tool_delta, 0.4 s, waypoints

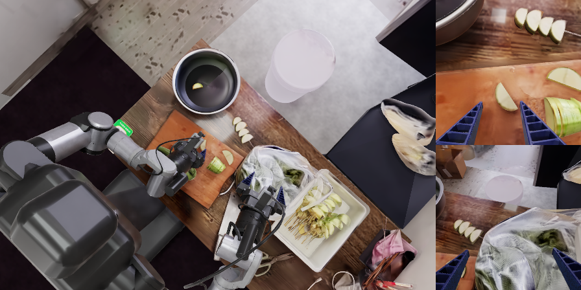R 165 1093 -57, 38 57 73, 88 1 -47, 103. L -73 1253 73, 42 80 43, 76 -4 -65, 49. Camera 1325, 0 100 6, 100 0 0

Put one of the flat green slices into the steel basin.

L486506502502502499501
